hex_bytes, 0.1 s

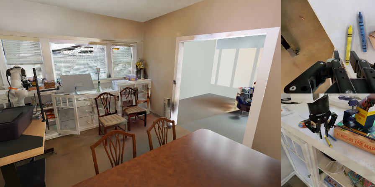R -2097 560 2485, 0 100 9, -6 -9 99, 24. Camera 1000, 0 25 97, 100 0 0

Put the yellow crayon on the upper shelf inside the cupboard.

808838806800800800B77
